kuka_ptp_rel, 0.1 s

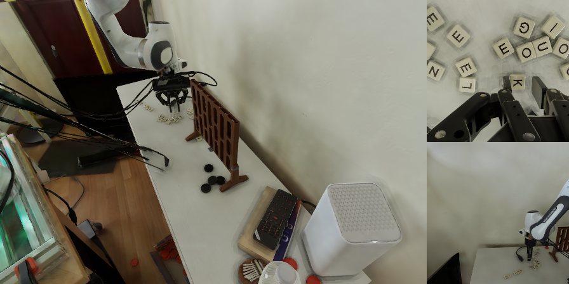R joints -4 57 13 -99 -25 152 -29, 617 102 23, -1 0 -100, -82 57 1, 31. Camera 182 -580 568, 50 52 -69, 69 -72 -3

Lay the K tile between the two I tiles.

PTP_REL {A1 0.10, A2 -0.05, A3 -0.11, A4 -0.06, A5 0.16, A6 0.05, A7 -0.10}
GRIP(32.0)
